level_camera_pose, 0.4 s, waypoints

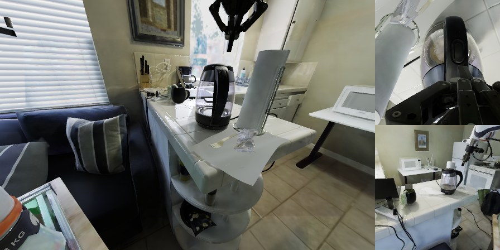R 111 -57 379, 3 95 31, -100 0 9, 0. Camera 227, 1 43 90, 100 -3 0
R528486345503595531400500509000

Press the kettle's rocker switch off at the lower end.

R527497342502595531400499508000
